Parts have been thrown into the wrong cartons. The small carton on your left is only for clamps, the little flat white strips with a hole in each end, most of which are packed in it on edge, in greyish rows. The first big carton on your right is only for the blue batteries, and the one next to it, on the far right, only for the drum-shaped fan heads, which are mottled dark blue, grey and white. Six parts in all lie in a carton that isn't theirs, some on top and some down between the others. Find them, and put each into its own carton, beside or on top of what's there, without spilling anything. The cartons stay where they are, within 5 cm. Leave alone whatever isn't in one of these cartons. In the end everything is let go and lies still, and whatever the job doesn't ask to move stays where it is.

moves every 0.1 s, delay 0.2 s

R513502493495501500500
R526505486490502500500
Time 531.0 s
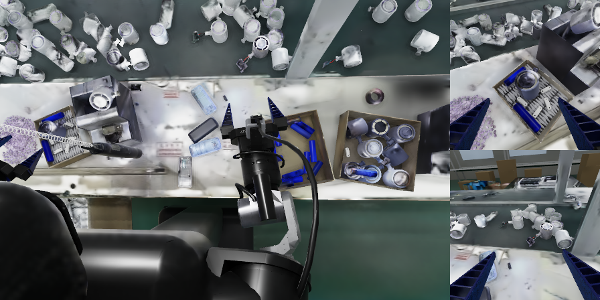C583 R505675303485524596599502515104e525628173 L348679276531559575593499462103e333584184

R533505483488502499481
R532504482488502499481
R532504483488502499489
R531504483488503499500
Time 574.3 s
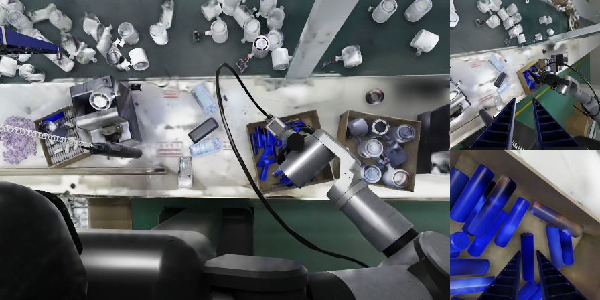C583 R541712279500596528570480569026e567608215 L420608308574565517567428480027e339591249

hold
R502485500
R504470499
R511458498501501501491
R516454494500502501491
R523468494500510503494
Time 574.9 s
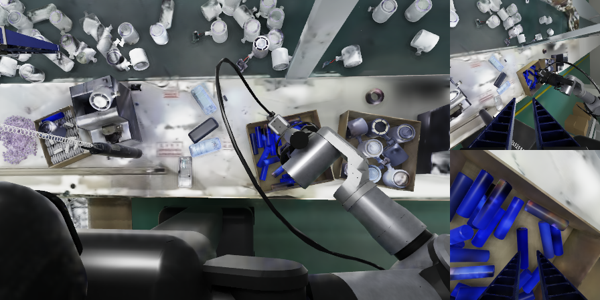C583 R543702279500596528570480568023e570600214 L420608308574565517567428480027e339591249

R524484494500516505500
R529495490499519506500
R532497491499519506500
R535499490499519505500
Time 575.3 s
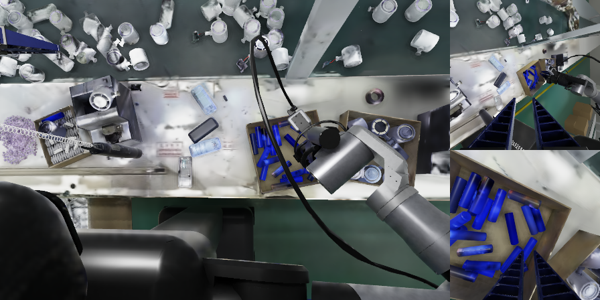C583 R552693276498596527583486553017e574586212 L420608308574565517567428480027e339591249

R535499491499519505500
R534499490499520505500
R535498491499519505500
R534499490499519506500
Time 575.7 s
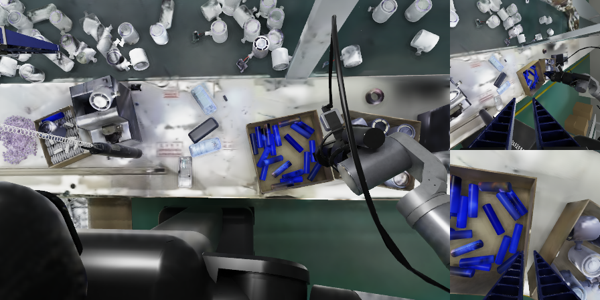C583 R565693272498596527596495528017e575579210 L420608308574565517567428480027e339591249

R535499491499519505500
R533500491499520505500
R530502492500519505500
R519502495500511503500
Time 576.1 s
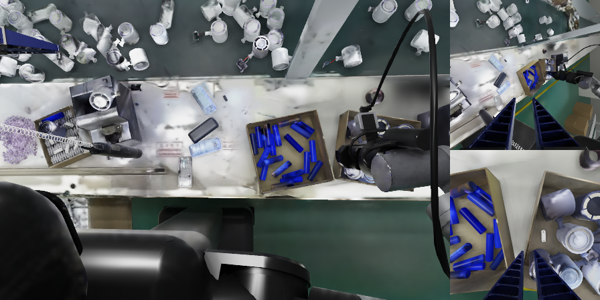C583 R577693269496597526600504501017e575576209 L420608308574565517567428480027e339591249

R510509497500504501500
R504514500
R503516499
R502513501500501500500
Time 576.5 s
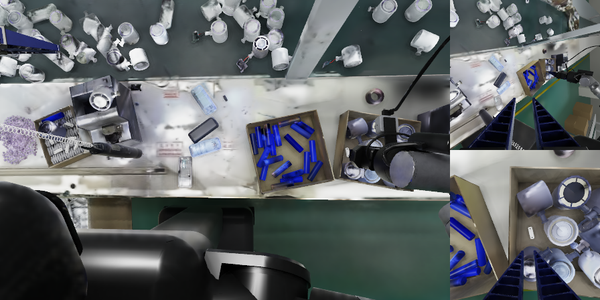C583 R582695267496596527599507491017e575578207 L420608308574565517567428481027e339591249

R502510500
R502508499
R502508499
R502508500499501500500
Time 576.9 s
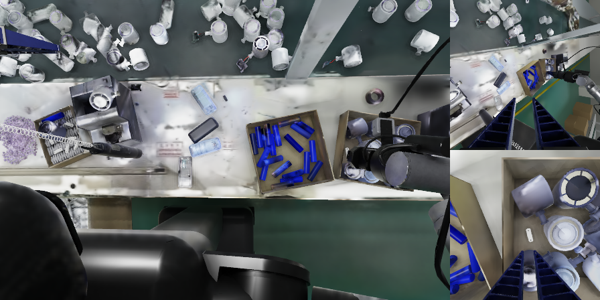C583 R583700268496596527599507490017e574584207 L420608308574565517567428481027e339591249

R501508500
R501506500
R501503499
hold
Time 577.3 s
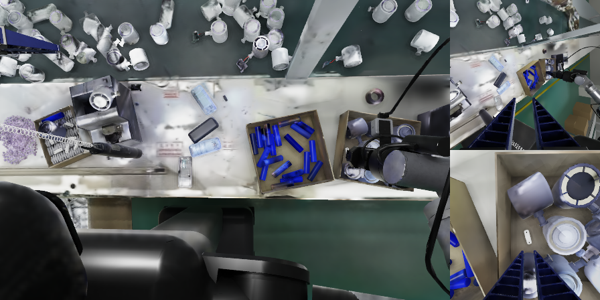C583 R584704268496596526599507489017e574588207 L420608308574565517567428481027e339591249

hold
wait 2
R500503500
R499506501
R499508501
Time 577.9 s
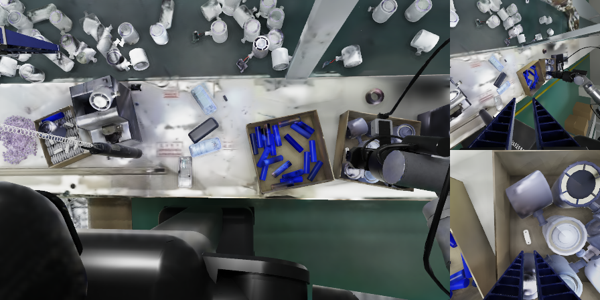C583 R584704268496596526599507489017e574589207 L420608308574565517567428481027e339591249

R500508501501501501500
R500507501
R500507501
R500507502
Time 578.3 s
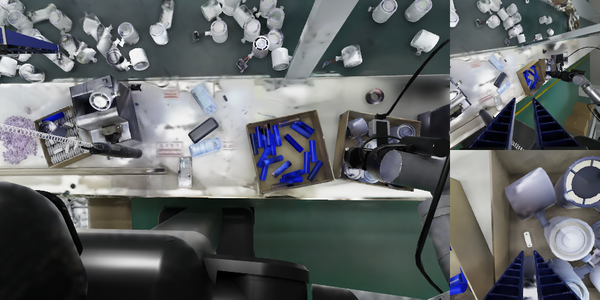C583 R584707268495596526599508489017e573592207 L420608308574565517567428481027e339591249

R500508501
R500507501
R500507501
R500507501
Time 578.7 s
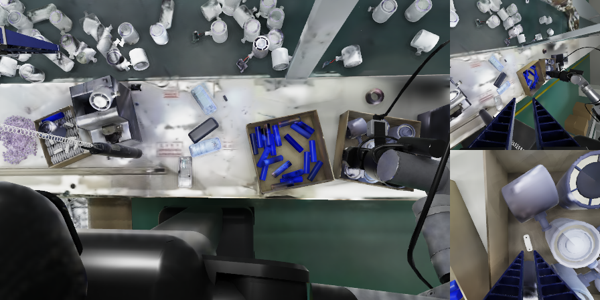C583 R583710269495596527599508489017e572595208 L420608308574565517567428481027e339591249

R500505501
R500503500
R501503500
R501503500
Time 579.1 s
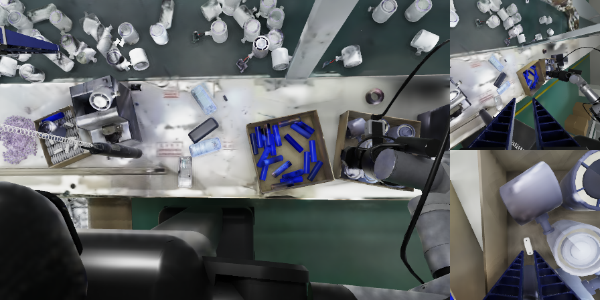C583 R583712269495596527599508489017e571597208 L420608308574565517567428481027e339591249

R500503500
R500503499
R500503499
R501502500
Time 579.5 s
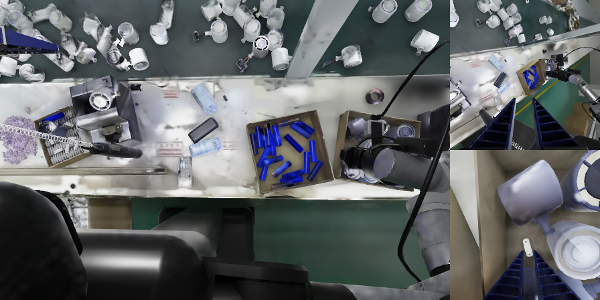C583 R583713269495596527599508489017e571598209 L420608308574565517567428481027e339591249

R500500500
hold
hold
hold
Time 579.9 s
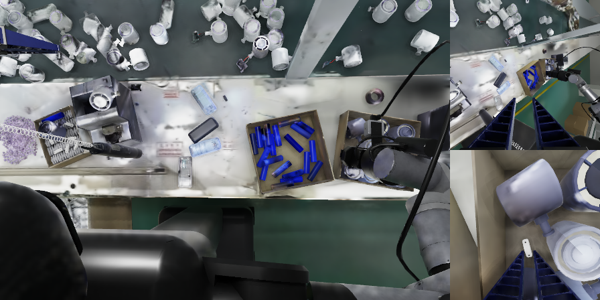C583 R583713269495596527599508489016e571598209 L420608308574565517567428481027e339591249

R501500500500500500484
R501500500500500500484
R500500500500500500491
R500500500500500500491
R500500500500500500491
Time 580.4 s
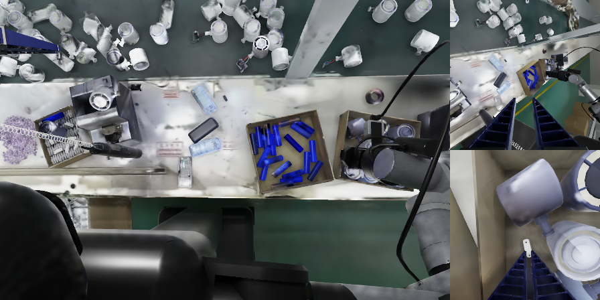C583 R583713269495596527599508489009e571596208 L420608308574565517567428481027e339591249

R500488500
R500476500
R500461501
R499453500
R487453503502497504491
R475459503503495508491
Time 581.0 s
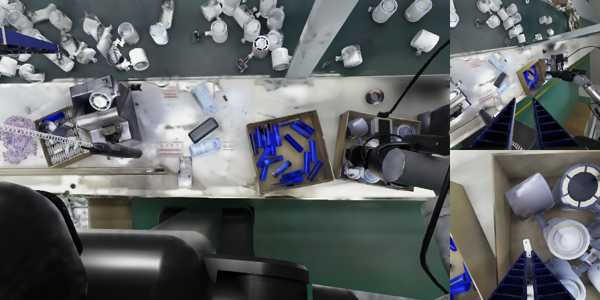C583 R584699269495596527599508488009e574586207 L420608308574565517567428481027e339591249

R466465503505494512491
R460467505506494514491
R458469504506494515491
R458468506507493515492
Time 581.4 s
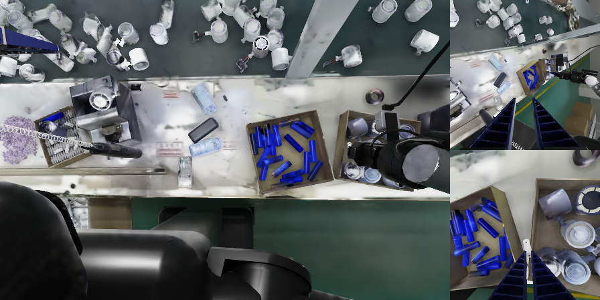C583 R570684270478592531597525497009e574575203 L420608308574565517567428481027e339591249

R459468506507493515492
R458468506507493515492
R458468506507493515492
R458468506506493516492
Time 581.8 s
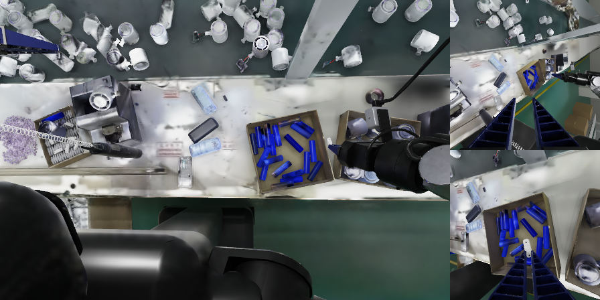C583 R553671272455582536589545510009e573577196 L420608308574565517567428481027e339591249

R475481505504496509492
R493494503502499502492
hold
hold
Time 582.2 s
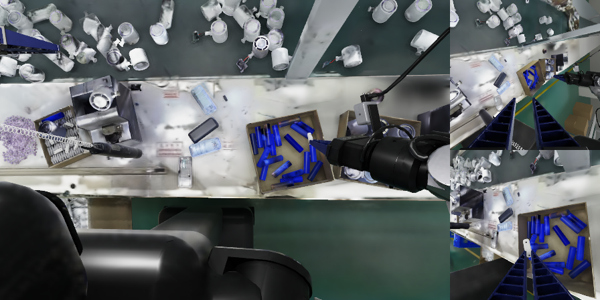C583 R542663273442573537581556517009e572581193 L420608308574565517567428481027e339591249

hold
R499500502e500502500
R494500503500501501492e499506500
R487501506499501503492e499512501
R480502510499501505492e498519503
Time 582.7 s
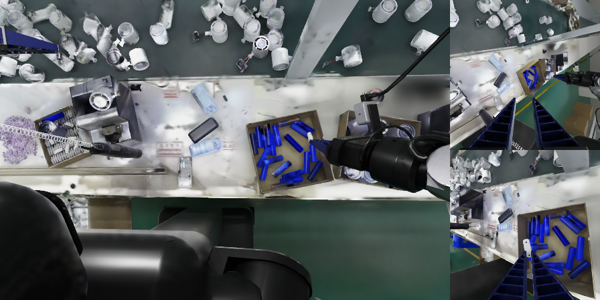C583 R541663274442572537581556517009e572583193 L420608308574565517567428481027e339591249

R473502514499501506492e497525506
R465502517499501506492e496530508
R457500522499500507492e494535513
R450497526499500508492e492538519
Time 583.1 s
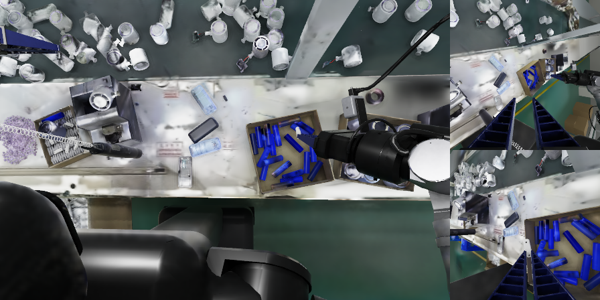C583 R531665279438569537577562513009e570592196 L420608308574565517567428481027e339591249

R443493530500499508492e489540525
R436488532500497507492e486540532
R430483534500496507492e483539540
R425476534502496507492e479536545
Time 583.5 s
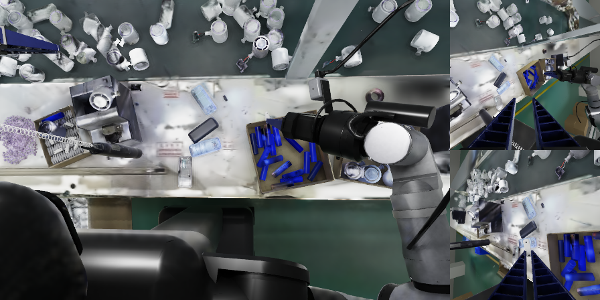C583 R510663290431563536571570511009e566607205 L420608308574565517567428481027e339591249

R422470532503495506492e476531549
R419463529503494505492e472525554
R418458525504495504492e469518557
R419453519505495503492e466512556
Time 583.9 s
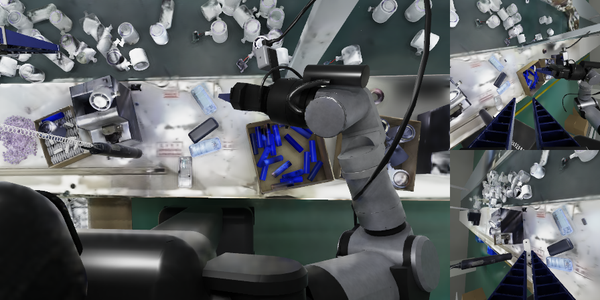C583 R479652303425557533564575515009e556619224 L420608308574565517567428481027e339591249

R422450511506494502492e464505555
R426448506507494502492e464499552
R431449499508495502492e464494547
R438452494508496502492e466490541
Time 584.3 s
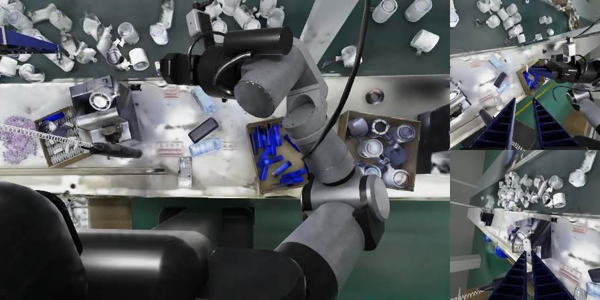C583 R448633309421552533560576524009e542623245 L420608308574565517567428481027e339591249

R446456489507496502492e468488535
R455462488506497502492e472488529
R464469488505497502492e477488522
R475478490504497501492e483491516
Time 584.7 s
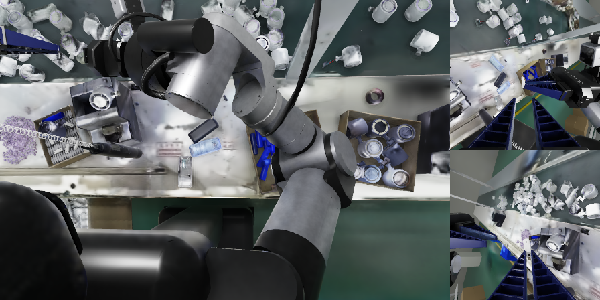C583 R426615307418546534556576533009e530620259 L420608308574565517567428481027e339591249

R486487494e489494509
R494495497e496497504
R498500499
hold
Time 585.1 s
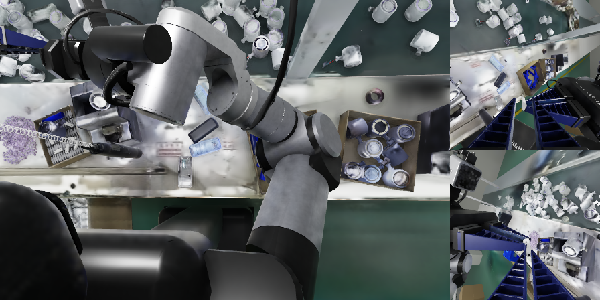C583 R419609304417544534555575537009e524617264 L420608308574565517567428481027e339591249

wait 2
L501501501
L502502502
L502503502
L501502501
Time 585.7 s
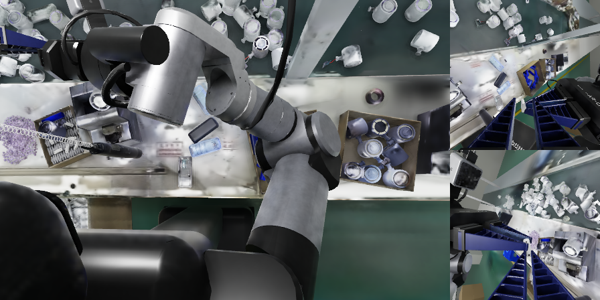C583 R419609304417544534555575537009e524617265 L420608308574565517567428481027e339591249

L501501501500500499474
L501501500500500500473
L500501500500500500487
hold
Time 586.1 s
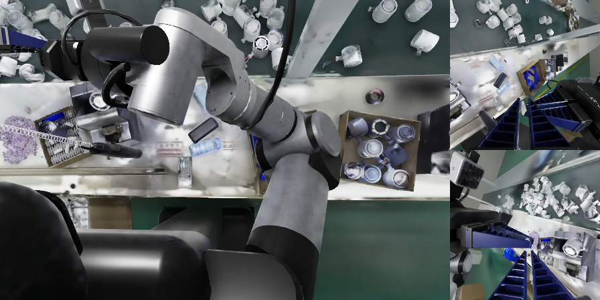C583 R419609304417544534555575537009e524617265 L420609309575564517567428481005e339591249

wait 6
R500499500500500500515
R500499500500500500515
R500500500500500500512
hold
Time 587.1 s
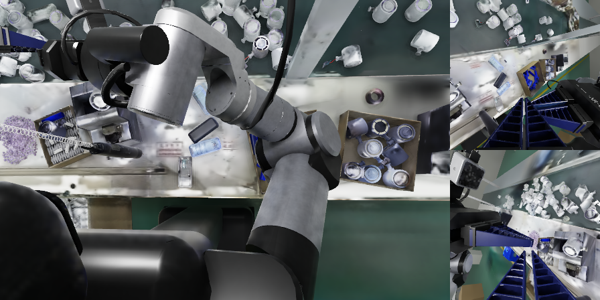C583 R419609304417544534555575537016e524617265 L420609309575564517567428480005e339591249

hold
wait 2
R506497500496502502500
R512493500492503504500
R510494501488505507500
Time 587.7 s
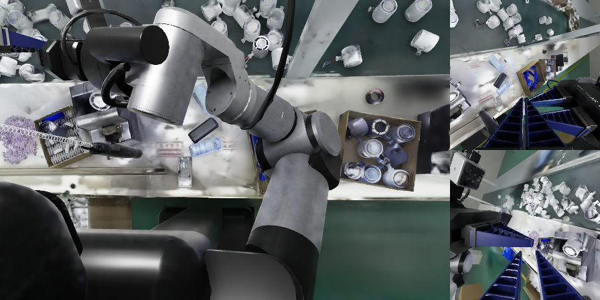C583 R419609304417544534554576535023e524617264 L420609309575564517567428480005e339591249

R505498501485506508500
R502501500483506508500
R503500501483506508500
R503500501483506508500
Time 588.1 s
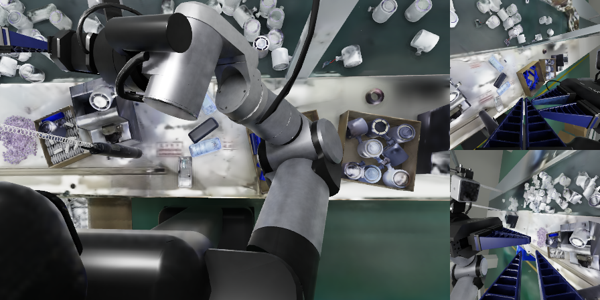C583 R422608304415542532549586517023e525619262 L420609309575564517567428480005e339591249

R503501501484506509500
R503501501484506509540
R503501501483506508540
R502500501483506508536
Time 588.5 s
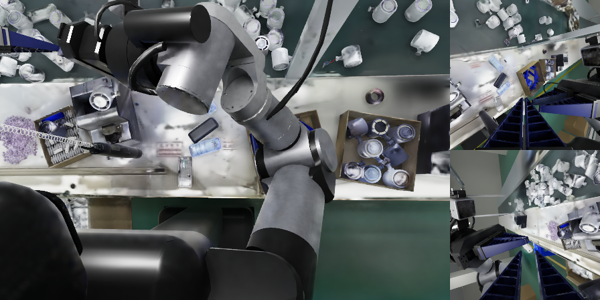C583 R423608304412539529537592488036e524623259 L420609309575564517567428480005e339591249

R502500501484506508516
R502500500484506509506
R503500500484506509500
R503501501483506508500
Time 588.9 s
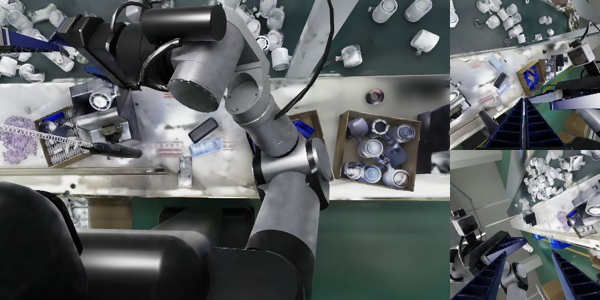C583 R424608304411536528526591466071e523626256 L420609309575564517567428480005e339591249

R502500501483506508500
R502500500484506509500e504505491
R502500500484506509500e507505490
R502502499484506508500
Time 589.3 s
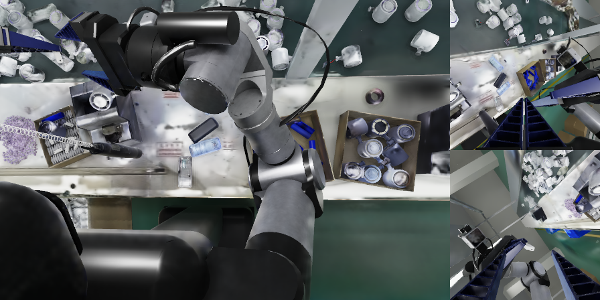C583 R425607305409531528509580441071e522630251 L420609309575564517567428480005e339591249

R502501499484506508500
R502500500484506508500
R502499501484506508500
R502499500484506509500e506503491
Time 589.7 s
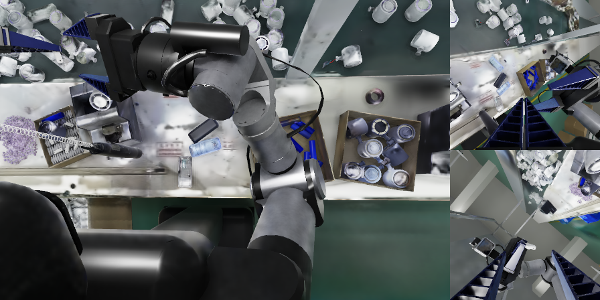C583 R426608305408527529495564423071e523633246 L420609309575564517567428480005e339591249

R503499500484506509500e509503490
R502501499484505508500
R501500499484505508500
R502499500484506508500
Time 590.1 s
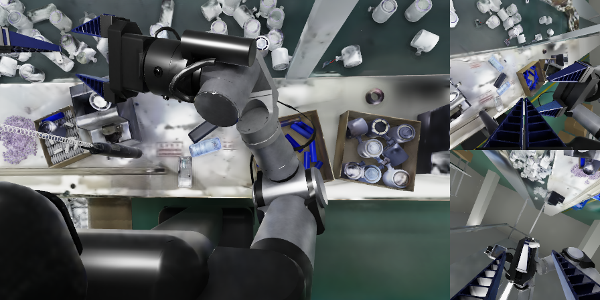C583 R427608305408523530481542411071e524635242 L420609309575564517567428480005e339591249

R502499500485506508500e505503489
R502499500485506509500e507502490
R502501498484506508500
R501501498491503504500
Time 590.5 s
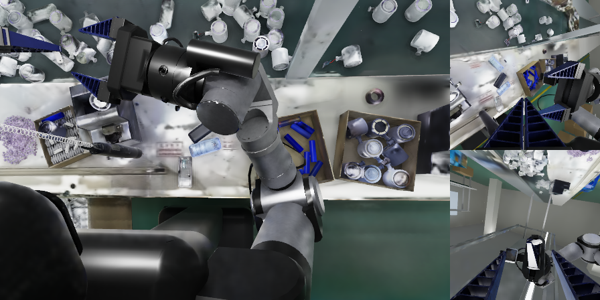C583 R428607306408520533471520407071e523636239 L420609309575564517567428480004e339591249

R499499498
hold
hold
hold
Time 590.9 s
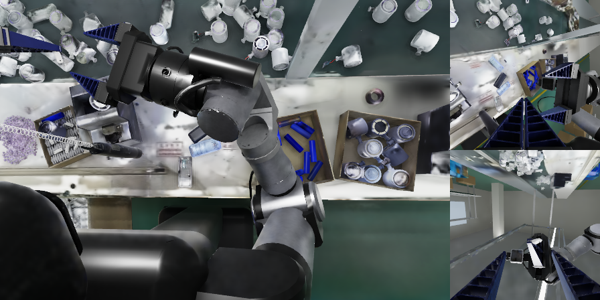C583 R428608305408519534467508406071e523637236 L420609309575564517567428480004e338592248

L493511502499499502497e499501498
L472543506496497508497e495502491
L442586504491495516497e490504482
L414618490485494523497e488505475
L394630466481496528497e487503472
L432579470487498517497e492501482
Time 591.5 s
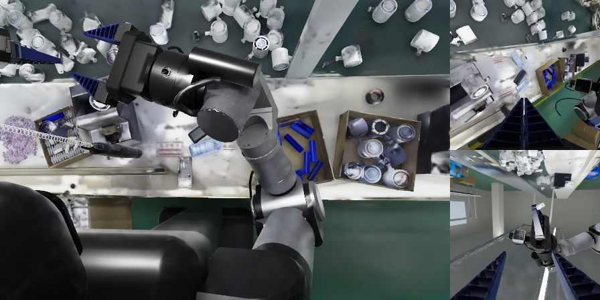C583 R428608305408519534467508406071e523637236 L400638309559580514581442489004e336592244

L429570454486499516497e492500481
L407577435484503521497e491498477
L432557445485500515497e494500483
L451534454489501510497e496499489
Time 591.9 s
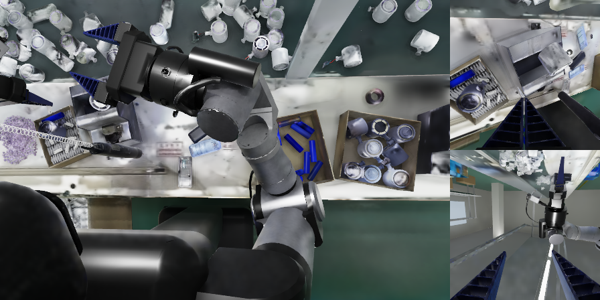C583 R428607305408519534467508406071e523637236 L365674290532595494595468498004e333593236

L458525463491502509497e497498491
L472517472493500506497e498499494
L495503494
hold
